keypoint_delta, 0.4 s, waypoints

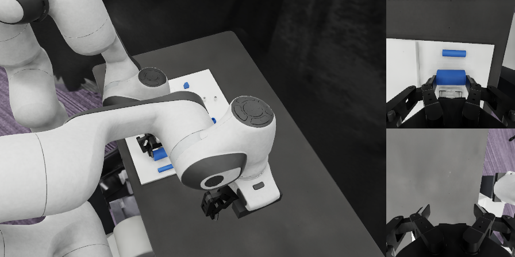R 85 832 399, -2 100 -3, -91 -3 -42, 85. L -105 1092 726, 0 100 -1, -91 0 -41, 54. Camera 1140, 0 80 59, 100 0 0

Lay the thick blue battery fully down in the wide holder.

L490452524535501518463501484
